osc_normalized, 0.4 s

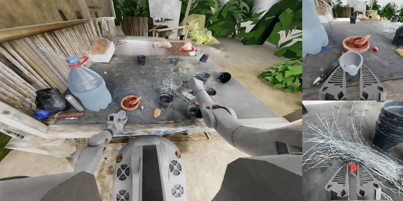R 709 -354 25, 56 -15 -82, -26 -97 0, 33. L 426 217 37, 78 -11 -62, -14 -99 1, 56. Base. Head -5 50. Camera 45 19 699, 65 -7 -76, -7 -100 3

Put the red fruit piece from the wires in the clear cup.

[0.022, -0.003, 0.058, -0.010, -0.020, -0.001, 0.48, 0.005, -0.002, 0.021, 0.000, 0.000, 0.000, 0.08, 0.000, 0.000, 0.000, 0.000, 0.000]
